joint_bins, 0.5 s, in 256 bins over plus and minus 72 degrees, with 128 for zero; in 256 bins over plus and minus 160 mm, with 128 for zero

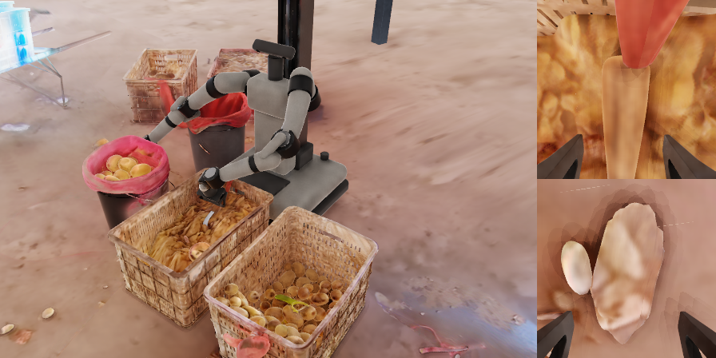R joints -11 55 -22 -39 -2 7 -47, 277 -610 27, -2 -3 -100, 56 -83 2, 70. L joints -56 14 -80 -75 -14 -34 -76, 350 -52 211, -43 -2 -90, -6 100 1, 52. Torso joints 13. Base. Camera 1457 1006 1364, -67 -49 -56, -59 81 0

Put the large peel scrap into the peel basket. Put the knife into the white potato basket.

133 122 148 129 110 125 123 200 129 128 128 128 127 128 128 152 128 128 128 128
